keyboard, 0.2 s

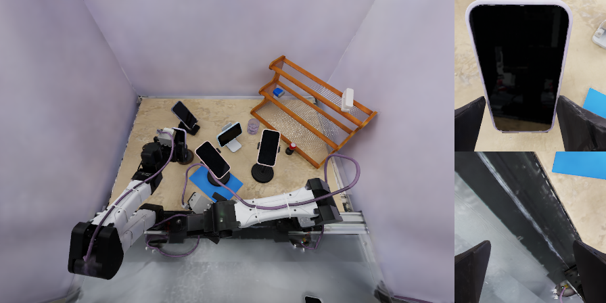R -18 717 100, -18 94 28, 53 -15 83, 88. L -228 722 419, 24 38 89, 97 -3 -25, 75. Camera 855, 0 88 48, 100 -1 0

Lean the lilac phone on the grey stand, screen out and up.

L> a1 f6 w2 x40
